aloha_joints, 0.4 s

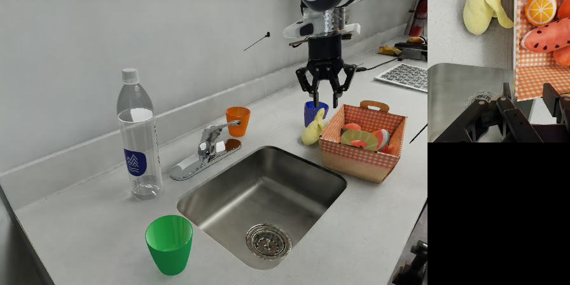R joints -9 16 -12 -111 -3 115 -118, 510 -220 167, -21 -3 -98, -97 -13 22, 43. Camera 276 463 444, 57 -64 -51, -74 -67 0
[-0.166, 0.272, -0.213, -1.939, -0.055, 2.014, -2.053, 0.49]

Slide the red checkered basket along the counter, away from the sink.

[-0.181, 0.336, -0.205, -2.009, -0.045, 2.143, -2.068, 0.48]
